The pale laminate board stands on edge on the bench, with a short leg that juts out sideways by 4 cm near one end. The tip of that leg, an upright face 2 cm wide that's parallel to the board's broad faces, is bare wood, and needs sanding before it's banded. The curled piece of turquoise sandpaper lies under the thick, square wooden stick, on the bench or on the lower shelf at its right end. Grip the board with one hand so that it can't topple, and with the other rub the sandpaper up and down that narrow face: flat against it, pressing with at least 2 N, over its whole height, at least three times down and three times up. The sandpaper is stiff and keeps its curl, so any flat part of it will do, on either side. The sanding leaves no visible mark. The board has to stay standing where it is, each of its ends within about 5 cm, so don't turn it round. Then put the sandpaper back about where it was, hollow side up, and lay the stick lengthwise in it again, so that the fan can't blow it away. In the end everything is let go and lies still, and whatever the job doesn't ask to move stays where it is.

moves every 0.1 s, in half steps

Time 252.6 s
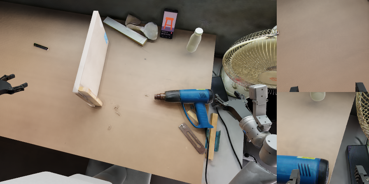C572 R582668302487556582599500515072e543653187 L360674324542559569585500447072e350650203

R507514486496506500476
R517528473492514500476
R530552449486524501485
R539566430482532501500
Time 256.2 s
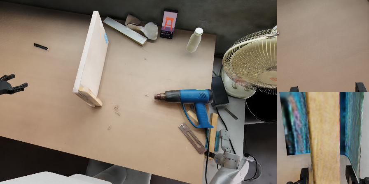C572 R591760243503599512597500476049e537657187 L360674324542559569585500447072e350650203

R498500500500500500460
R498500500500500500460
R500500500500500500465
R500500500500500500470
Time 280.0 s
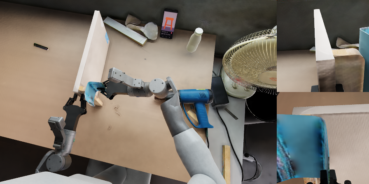C572 R451668310405528514514499599002e545644228 L432665304518500598598499482021e386645168

R496528498
R494536496
R494542496
R492552496
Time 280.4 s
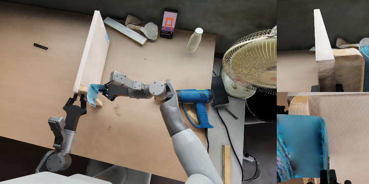C572 R451675310405528514514499599002e543645228 L432665304518500598598499482021e386645168

R492560496
R492570494498498502499
R486578495e464518510
R486572493e470514507
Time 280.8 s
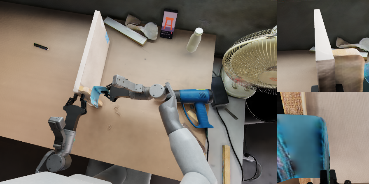C572 R451685311405527514514498599002e540647229 L432665304518500598598499482021e386645168

R485574489492500500499
R492542494
R500544492
R498532492
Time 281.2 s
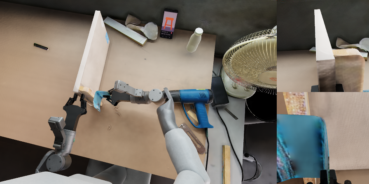C572 R450695310405527514514499599002e536649230 L432665304518500598598499482021e386645168

R494524498
R492518500
R492518498
R492514498
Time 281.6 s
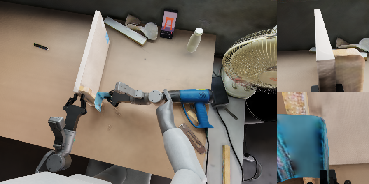C572 R450699310405527514514500599002e533650231 L433665304518500598598499482021e386645168

R492514498
R494514496
R494514496
R494510496
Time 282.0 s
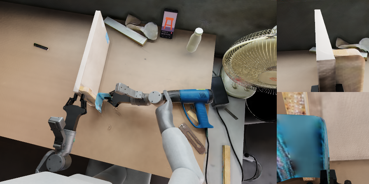C572 R450702310405527514514500599002e532650231 L433665304518500598598499482021e386645168

R494502498
R494498498
R494498498
R492498498
R500500500
hold
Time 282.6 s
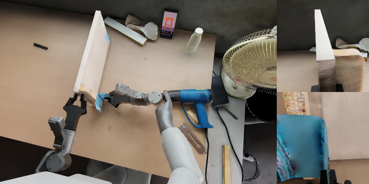C572 R450703310405527513514500599002e531650232 L433665304518500598598499482021e386645168

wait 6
R498498502
R494498502
R494468502
R494438502
